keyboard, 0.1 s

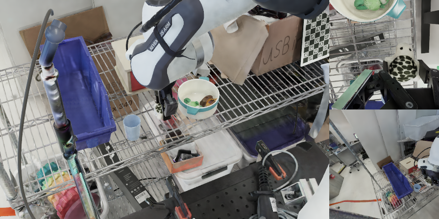R -4 764 724, 0 100 2, 33 2 -94, 52. Camera 856, 0 73 69, 100 0 0

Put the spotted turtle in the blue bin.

> a24 r13 w4 x40
